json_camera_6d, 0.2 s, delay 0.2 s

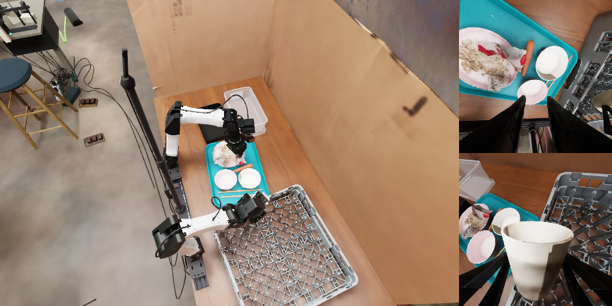R 118 235 1159, 39 -9 91, 69 69 -23, 69. L 42 6 1274, 15 68 72, 56 54 -63, 35. Camera 1277, 0 -53 -85
{"right": {"position": [0.118, 0.235, 1.159], "rotation": [0.607, -0.721, -0.335, 0.691, 0.687, -0.225], "gripper": 0.069}, "left": {"position": [0.042, 0.006, 1.274], "rotation": [0.818, -0.492, 0.299, 0.557, 0.544, -0.628], "gripper": 0.035}}

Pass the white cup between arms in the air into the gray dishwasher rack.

{"right": {"position": [0.243, 0.280, 1.110], "rotation": [0.812, -0.575, -0.098, 0.498, 0.771, -0.398], "gripper": 0.028}, "left": {"position": [0.050, -0.016, 1.338], "rotation": [0.377, -0.815, 0.441, 0.926, 0.330, -0.183], "gripper": 0.040}}
